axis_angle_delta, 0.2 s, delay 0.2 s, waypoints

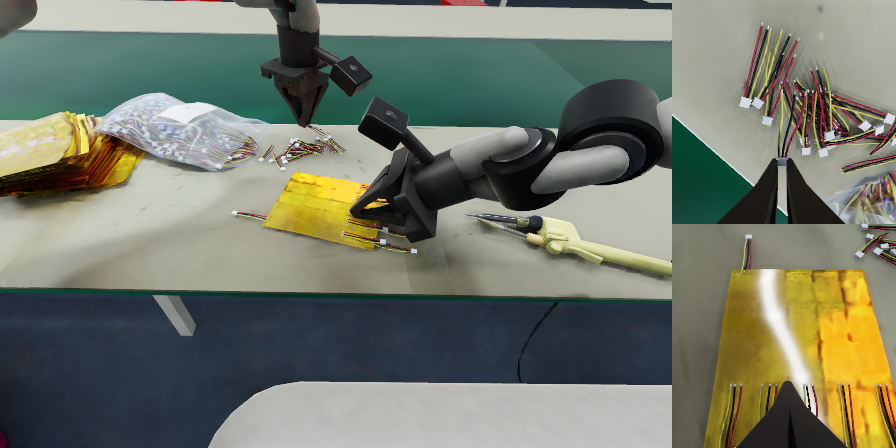R 366 27 14, 21 76 -62, 97 -26 0, 0. L 557 111 37, 0 1 -100, -81 58 0, 5. Base. Camera 62 59 302, 70 0 -72, 1 -100 1

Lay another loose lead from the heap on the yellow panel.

right position: 0.0 0.0 0.0; rotation: -0.50 -0.75 0.42 0.4
left position: -2.9 1.2 0.3; rotation: -0.03 -0.05 1.00 0.8; gripper: 0.0
base: 0.0 0.0 0.0
